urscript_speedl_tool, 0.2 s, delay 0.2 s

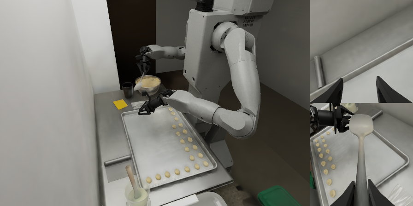R -86 581 1197, -3 51 -86, -93 30 21, 17. L -92 690 880, -85 53 -7, 10 29 95, 45. Camera 883, 0 58 82, 100 0 0

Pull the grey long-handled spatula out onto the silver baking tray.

speedl(in_tool([-0.096, -0.023, 0.272, -0.16, 0.09, -0.23]), a=5) # right
rq_move(255) # right
speedl(in_tool([-0.076, -0.280, 0.030, 0.52, 0.11, -0.02]), a=5) # left
rq_move(128) # left
